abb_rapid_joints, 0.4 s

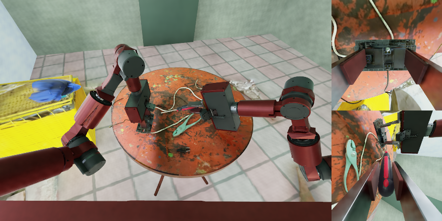R joints 146 -70 -115 -114 62 86 -87, 481 -96 171, 48 71 -51, 27 43 86, 19. L joints -132 -111 131 -90 -27 127 35, 507 85 70, -5 -14 -99, -99 13 3, 60. Torso joints 414. Base. Head 0 49. Camera 94 0 590, 67 0 -75, 0 -100 0
T_ROB_R: MoveAbsJ [145.8,-69.7,-115.0,-114.4,62.3,86.5,-87.0], vmax, fine, tool0;
T_ROB_R: g_MoveTo 19.4;
T_ROB_L: MoveAbsJ [-131.6,-111.2,131.3,-90.0,-26.8,127.3,35.4], vmax, fine, tool0;
T_ROB_L: g_MoveTo 59.9;
Set_torso [413.8];
Set_base [0.0,0.0,0.0];
Set_head [0.0,48.6];

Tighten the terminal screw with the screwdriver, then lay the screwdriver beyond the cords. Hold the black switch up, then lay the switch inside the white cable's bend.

T_ROB_R: MoveAbsJ [145.0,-70.9,-115.1,-114.5,60.2,85.9,-90.3], vmax, fine, tool0;
T_ROB_R: g_MoveTo 0.0;
T_ROB_L: MoveAbsJ [-132.5,-110.6,130.8,-88.6,-27.4,126.5,36.9], vmax, fine, tool0;
T_ROB_L: g_MoveTo 19.4;
